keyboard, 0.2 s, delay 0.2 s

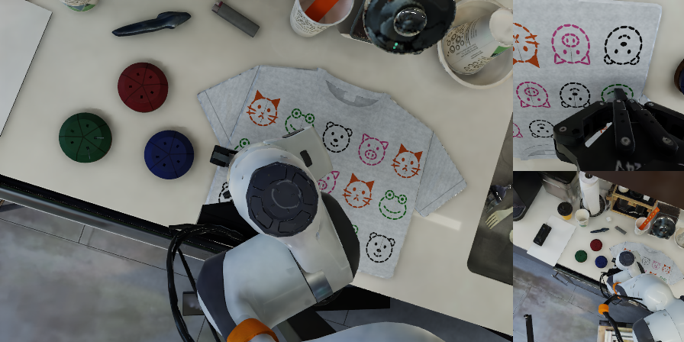R 110 812 21, 4 99 13, -95 0 32, 2. Camera 1010, 15 99 1, 99 -15 0

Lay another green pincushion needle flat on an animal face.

> a1 r2 z15
